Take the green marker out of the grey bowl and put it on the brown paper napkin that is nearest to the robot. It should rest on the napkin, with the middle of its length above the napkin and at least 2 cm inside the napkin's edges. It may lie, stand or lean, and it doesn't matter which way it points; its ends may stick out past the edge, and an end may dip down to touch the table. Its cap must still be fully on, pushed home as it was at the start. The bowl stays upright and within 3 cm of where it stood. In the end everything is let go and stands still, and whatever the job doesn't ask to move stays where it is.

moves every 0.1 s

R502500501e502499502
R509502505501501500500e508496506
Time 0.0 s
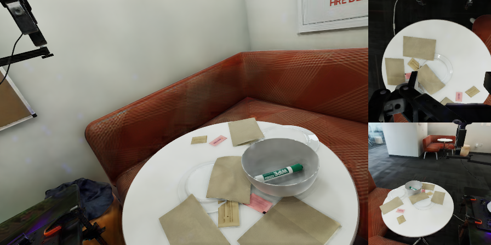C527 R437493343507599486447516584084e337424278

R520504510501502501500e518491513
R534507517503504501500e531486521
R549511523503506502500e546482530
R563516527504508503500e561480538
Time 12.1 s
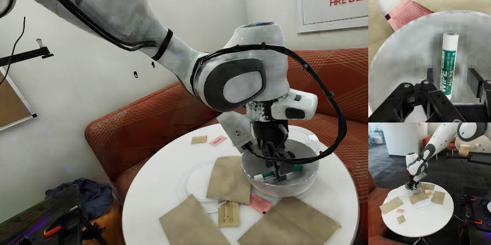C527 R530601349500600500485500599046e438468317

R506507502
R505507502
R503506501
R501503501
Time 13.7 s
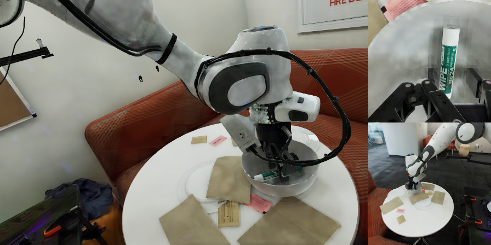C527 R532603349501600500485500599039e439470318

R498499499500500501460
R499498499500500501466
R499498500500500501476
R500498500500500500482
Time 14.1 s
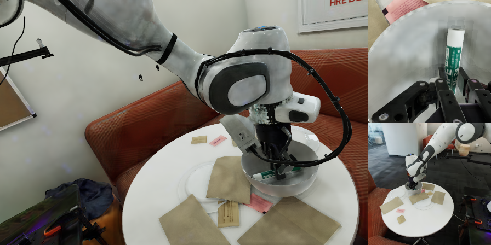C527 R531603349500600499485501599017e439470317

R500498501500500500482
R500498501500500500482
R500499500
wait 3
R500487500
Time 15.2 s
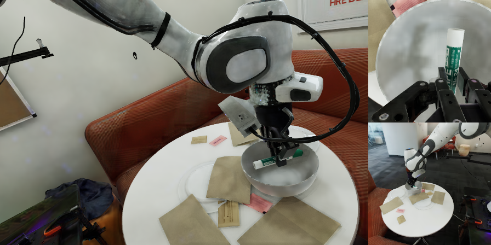C527 R533590349500600499484501599017e436463316

R464444485
R465465486
R471483490
R481495494
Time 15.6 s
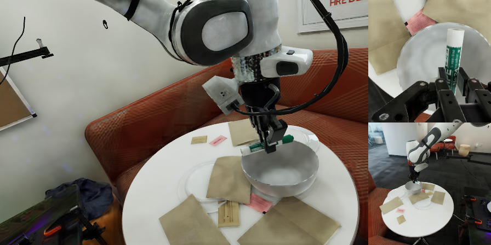C527 R526578346499600499484501599017e430451314

R489502498
R495504499
R499502500
R502500501
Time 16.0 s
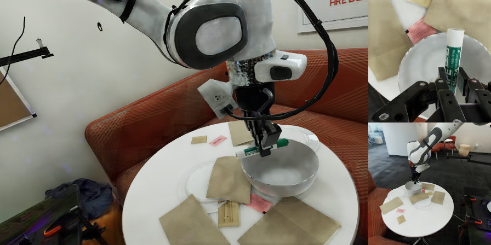C527 R524579345499600499484501599017e429450314

R503498501
R502498501
R501498501
hold
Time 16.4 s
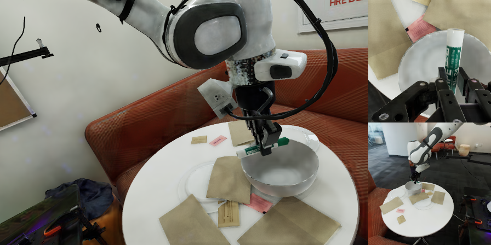C527 R524579346500600499484501599017e428450314

hold
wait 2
R487501494
R473502488
R474501489
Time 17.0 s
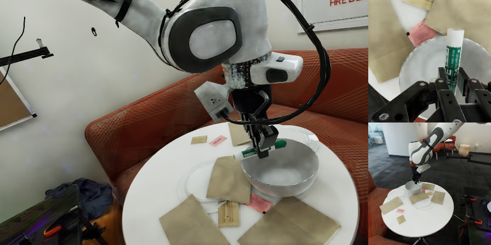C527 R521580344500600499484501599017e427448313

R466499485
R462498484
R458498482
R454500481
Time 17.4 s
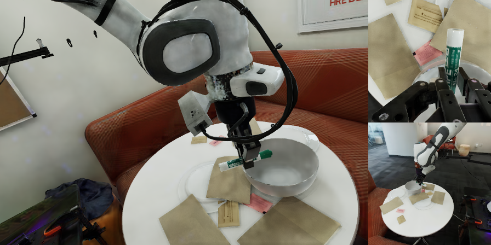C527 R511581340500600499484501599017e423443311

R452501480
R453502480
R454504480
R454505480
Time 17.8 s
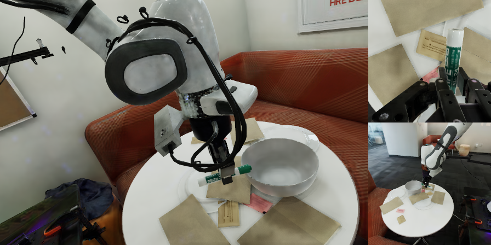C527 R498583334499600499484501599017e417437309

R457506481
R458510481
R459513482
R462515483
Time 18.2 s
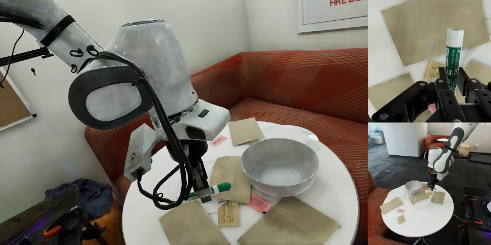C527 R485587328499600499484501599017e414434307

R466520484
R471522486
R477523488
R485520491
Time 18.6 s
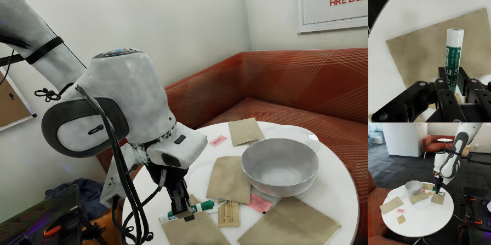C527 R474593324499600499484501599017e414434306

R492521494
R497521496
R500521497
R502519497
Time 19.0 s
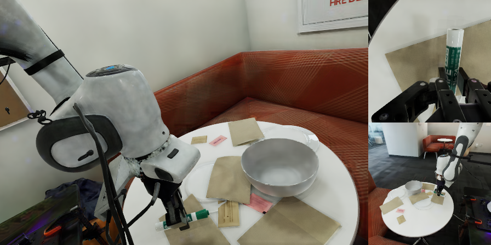C527 R471598322500600500484500599017e416436307

R503518497
R504516498
R505515498
R505515498
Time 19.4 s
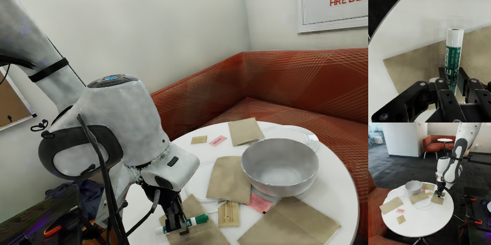C527 R470600322500600500484500599017e418437307

R506514498
R507512498
R508509498
R508508498
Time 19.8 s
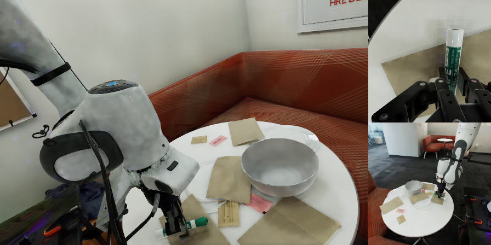C527 R469602322499600500484500599017e420439308

R509507499
R509506499
R508506499
R506505499
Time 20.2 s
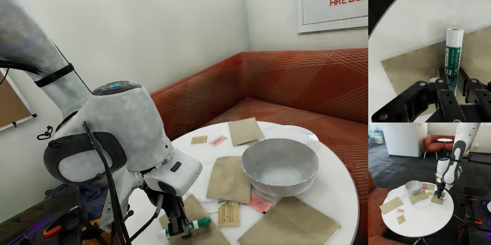C527 R471603322500600500484500599017e421440308

R504504499
R502502500
hold
hold
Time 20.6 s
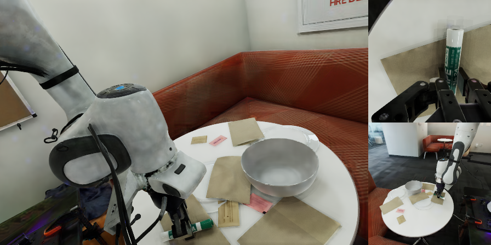C527 R472605321500600500485500599017e422441308

R499498500
R499498500
R499498500
R499498500
R499498500
R499498500
R499498500
R499498500500500500518
R499498500500500500518
R499498500500500500518
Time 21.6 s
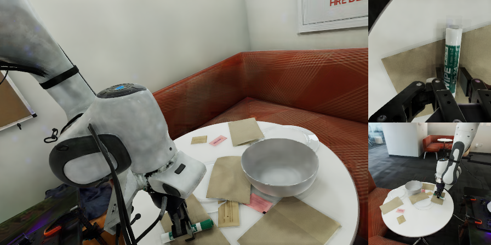C527 R472604322500600500485500599029e422441308

R498498500500500500511
R498498500
R498499500
R498499500
hold
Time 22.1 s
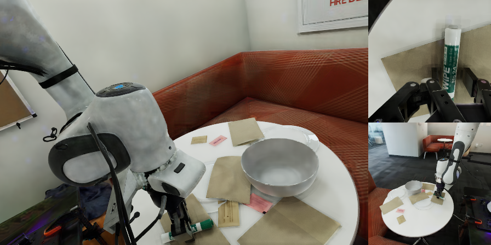C527 R472604322500600500484500599035e422441308

hold
hold
hold
hold
R500490500500500500519
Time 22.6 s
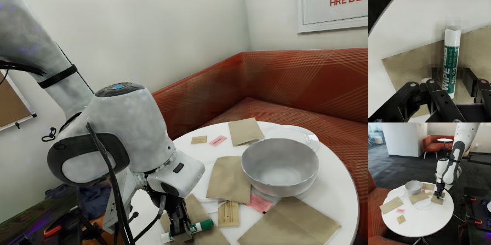C527 R471604322500600500484500599035e421440308

R500480500500500500519
R500462500500500500540
R498447499500500501537
R497434499500500501528
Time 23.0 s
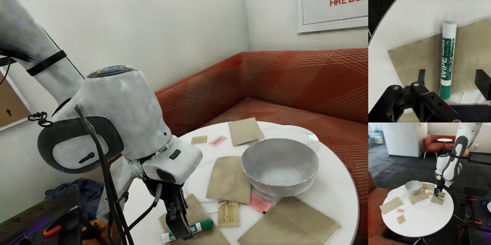C527 R473595322501600500485500599070e415435306

R495427499500500501519
R493445499500500501509
R492466499
R492486499
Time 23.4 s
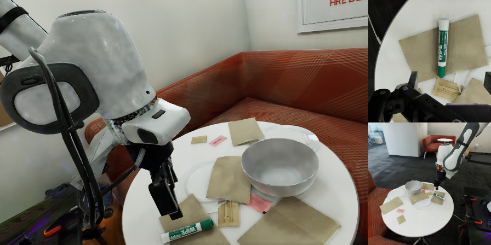C527 R473579322501600500485501599084e401425303

R494499500
R496503500
R499503500
R502502500
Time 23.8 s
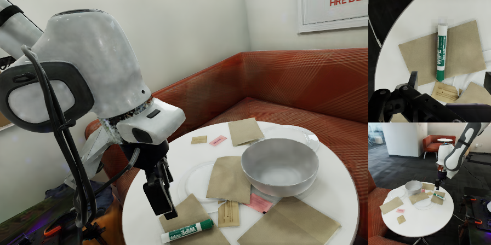C527 R471579322500600500485500599084e399425303

R503502499
R504501499
R504501500
R504501500
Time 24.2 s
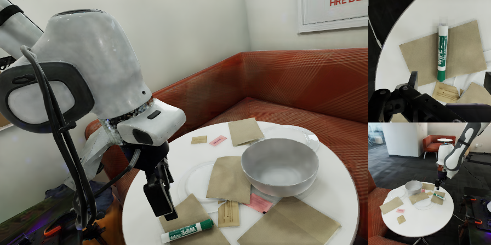C527 R471579321500600500485500599084e400425302

R503501501
R502501501
hold
hold
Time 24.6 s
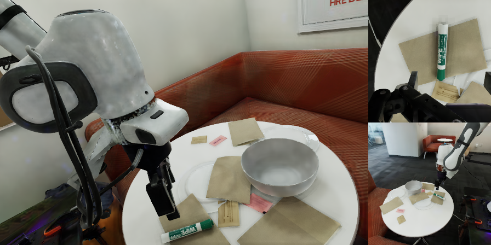C527 R472579322500600500485500599084e400425303

hold
hold
hold
hold
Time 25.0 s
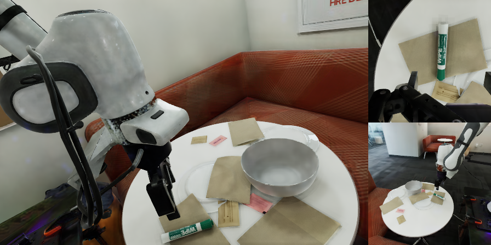C527 R472579322500600500485500599084e401425303

hold
hold
hold
hold
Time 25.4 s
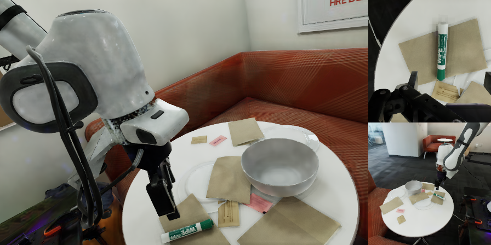C527 R472579322500600500485500599084e401425303

hold
hold
hold
hold
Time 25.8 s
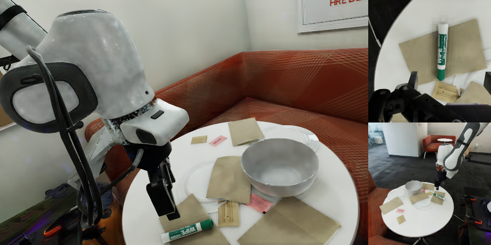C527 R472579322500600500485500599084e401425303

done
